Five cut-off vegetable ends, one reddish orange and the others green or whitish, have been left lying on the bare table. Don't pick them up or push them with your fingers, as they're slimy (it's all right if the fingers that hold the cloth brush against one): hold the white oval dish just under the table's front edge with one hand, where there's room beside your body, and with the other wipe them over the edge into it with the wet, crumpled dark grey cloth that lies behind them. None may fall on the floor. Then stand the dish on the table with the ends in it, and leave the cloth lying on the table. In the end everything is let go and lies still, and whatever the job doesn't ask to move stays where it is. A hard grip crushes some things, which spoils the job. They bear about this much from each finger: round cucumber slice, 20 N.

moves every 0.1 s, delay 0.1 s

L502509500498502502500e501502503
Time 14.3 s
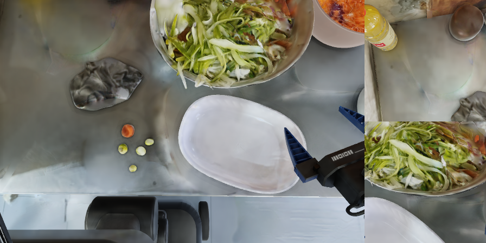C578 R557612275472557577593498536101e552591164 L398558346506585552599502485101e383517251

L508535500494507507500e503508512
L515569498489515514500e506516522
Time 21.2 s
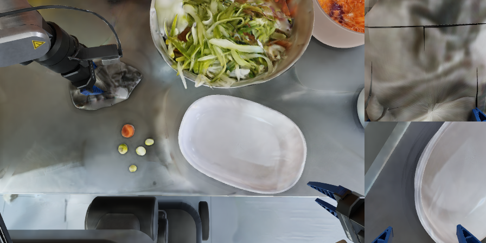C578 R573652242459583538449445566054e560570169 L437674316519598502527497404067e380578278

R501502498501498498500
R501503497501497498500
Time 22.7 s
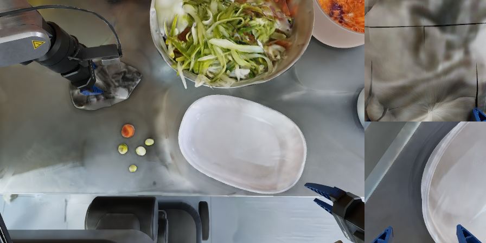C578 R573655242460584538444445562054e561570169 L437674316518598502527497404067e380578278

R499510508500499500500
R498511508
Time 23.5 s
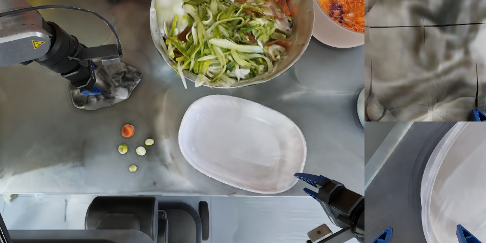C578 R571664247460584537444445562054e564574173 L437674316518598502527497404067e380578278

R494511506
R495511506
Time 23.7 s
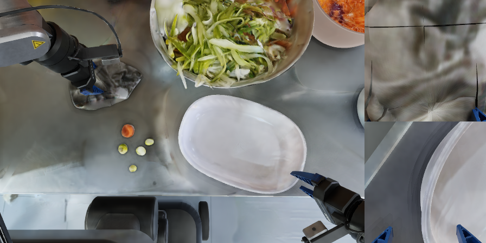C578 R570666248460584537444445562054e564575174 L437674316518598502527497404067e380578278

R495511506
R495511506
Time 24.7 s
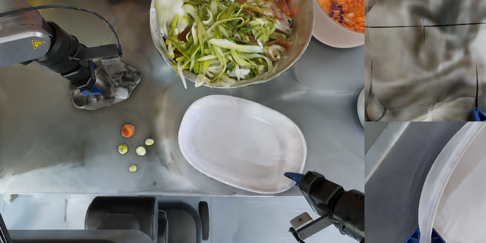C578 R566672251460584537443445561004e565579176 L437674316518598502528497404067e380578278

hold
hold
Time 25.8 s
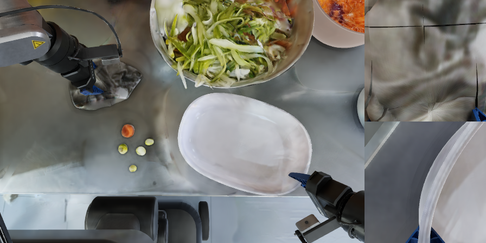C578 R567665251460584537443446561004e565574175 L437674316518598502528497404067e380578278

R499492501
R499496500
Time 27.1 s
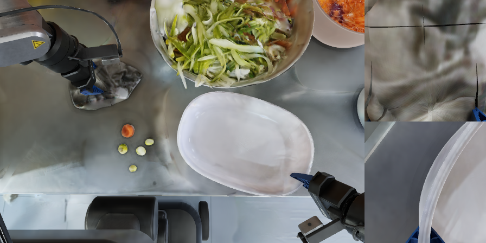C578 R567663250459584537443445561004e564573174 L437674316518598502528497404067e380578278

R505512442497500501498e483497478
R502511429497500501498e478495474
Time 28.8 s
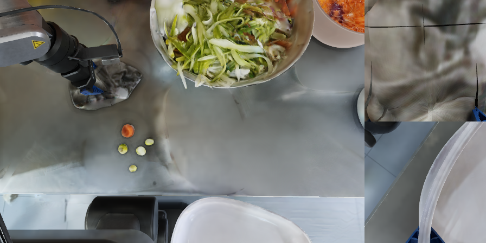C578 R563664187459584534442447562004e541565152 L437674316518598502528497404067e380578278

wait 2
R498518499501498500498e503512501
R489556496502493498498e508536504
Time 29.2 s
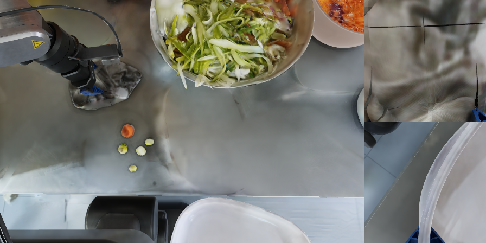C578 R563665187459584534442447562004e541566152 L437674316518598502528497404067e380578278

R478584497502488498498e512553509
R476572501501488500498e510547511
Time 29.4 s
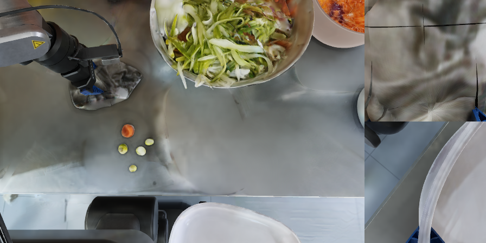C578 R561678185459585532437448557004e543573153 L437674316518598502528497404067e380578278

R487534505501494500498e506524507
R498508504
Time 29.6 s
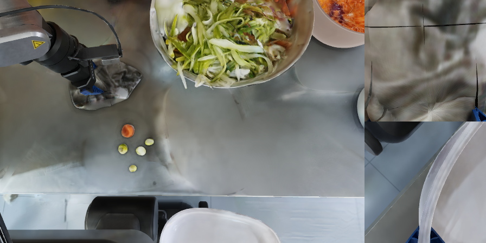C578 R556690185456585530433447552004e544581155 L437674316518598502528497404067e380578278

hold
hold
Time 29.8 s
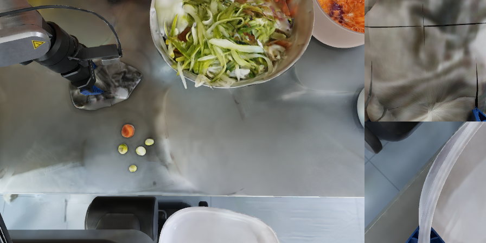C578 R556691185457585530433447552004e545582155 L437674316518598502528497404067e380578278

hold
R499502501499500500498e501500501
R498506505498502500498e502502501
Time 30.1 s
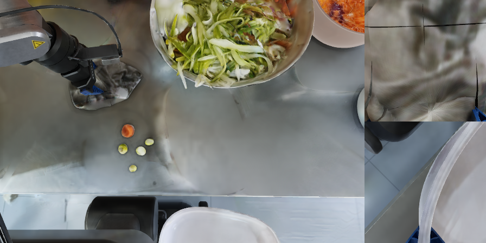C578 R556691185457585530433447552004e544582155 L437674316518598502528497404067e380578278

R496511510496503500498e501503502
R493516516495505500498e501506502
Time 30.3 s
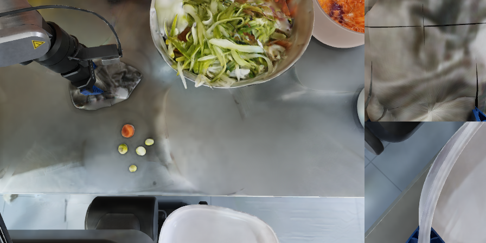C578 R556693186457586529434449555004e545583155 L437674316518598502528497404067e380578278

R490519523496506499498e501507502
R488520529496507499498e501508502
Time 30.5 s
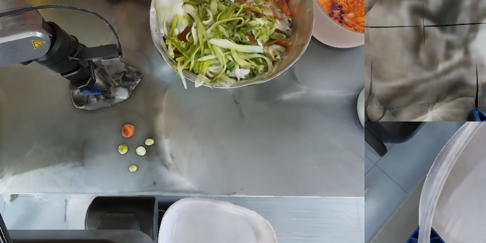C578 R554696189459587527436452560004e545584156 L437674316518598502528497404067e380578278

R486519536497509499498e501508503
R485516543500510498498e501509503
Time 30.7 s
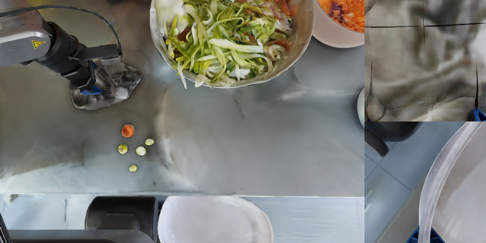C578 R552701195462589527440454565004e545585156 L437674316518598502528497404067e380578278

R483511548502511498498e500508502
R482506551504512499498e500509502
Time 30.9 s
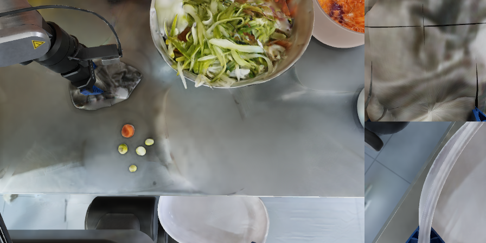C578 R549704203466589529445456571004e545587156 L437674316518598502528497404067e380578278

R481501553506512500498e500509503
R481497551507511501498e500508503
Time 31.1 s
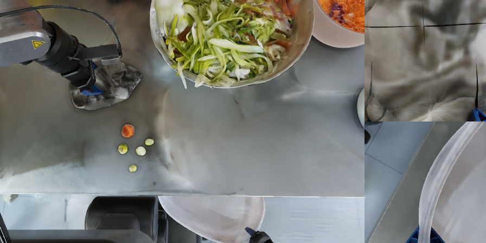C578 R545705213470589535451454574004e545588157 L437674316518598502528497404067e380578278

R482493548507510502498e500508503
R484491542507508502498e500506502
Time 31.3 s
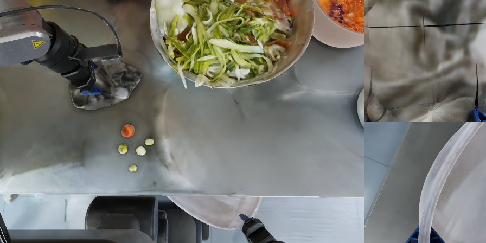C578 R542704222472587541458451576004e545590157 L437674316518598502528497404067e380578278

R488491533506506501498e500504502
R493494520504504501498e500503501
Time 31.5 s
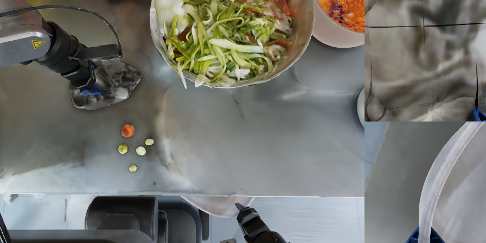C578 R539703230473585546463447576004e545591158 L437674316518598502528497404067e380578278

R497497509502502500498e500501500
R500499504
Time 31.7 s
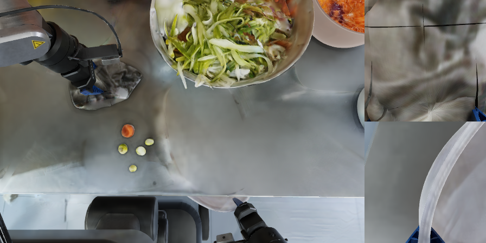C578 R537702232474584548465445576004e545591158 L437674316518598502528497404067e380578278

R500499503
R501499502
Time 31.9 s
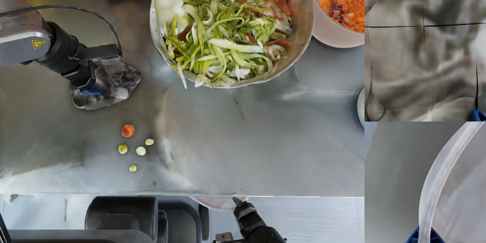C578 R537702233474584548465445576004e545591158 L437674316518598502528497404067e380578278

R501499502
R501499502
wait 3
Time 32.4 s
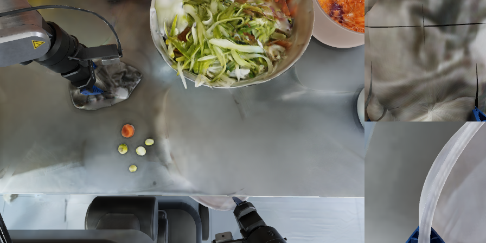C578 R537701233474583549465445576004e545591158 L437674316518598502528497404067e380578278

R496500501500499501498e499502500
R485501500500496501498e499503501
R471502501499492502498e500505502
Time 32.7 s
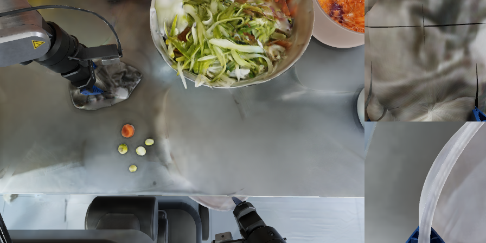C578 R536701233473583548464445575004e545591158 L437674316518598502528497404067e380578278

R457503500498489503498e501507503
R450502500498486503498e502508504
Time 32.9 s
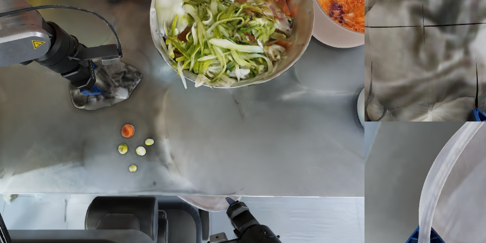C578 R530702233470584545460446574004e545592158 L437674316518598502528497404067e380578278

R447500499498485503498e502508505
R448498498499485502498e503508505
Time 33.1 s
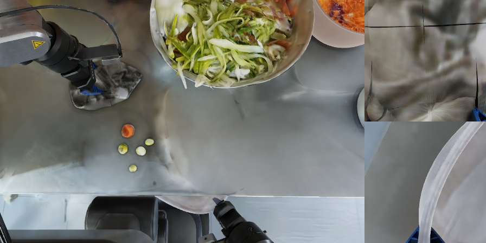C578 R520703232464584540454446571004e545594159 L437674316518598502528497404067e380578278

R452496499500485501498e502508505
R457494499500487500498e502508505
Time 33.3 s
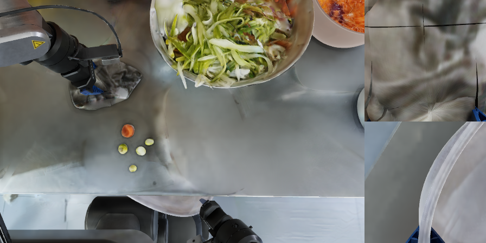C578 R510702231459584536447447566004e545595160 L437674316518598502528497404067e380578278

R464493502501489499498e502507505
R470493503502491499498e502506505
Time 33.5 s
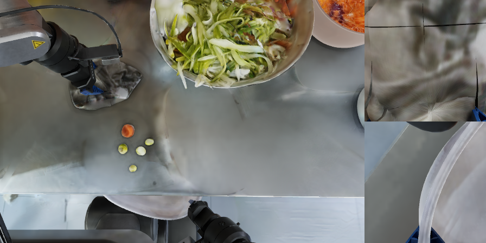C578 R502701231457585532441447561004e546596161 L437674316518598502528497404067e380578278

R478494503502493499498e502505504
R486496501501496500498e501503502
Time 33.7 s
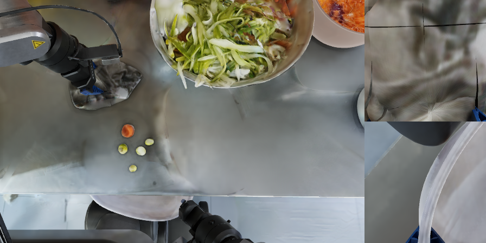C578 R497700231457585531437447557004e546597162 L437674316518598502528497404067e380578278

R494498501e500502501
R498500500
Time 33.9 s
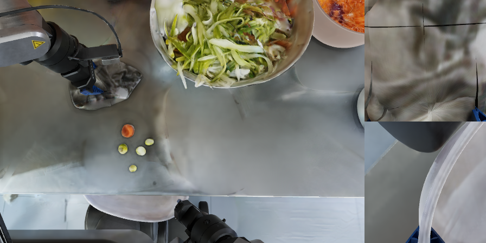C578 R495700231456585530436447555004e546598162 L437674316518598502528497404067e380578278

hold
hold
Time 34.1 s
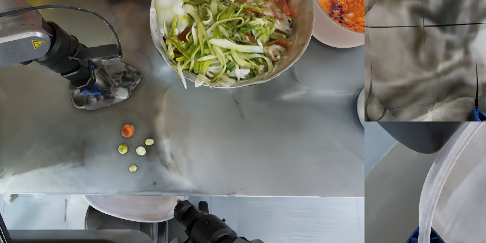C578 R495700231456585530436447555004e546598162 L437674316518598502528497404067e380578278

hold
L505500495500498499500
L509500490500496497500
L519500482501494495500
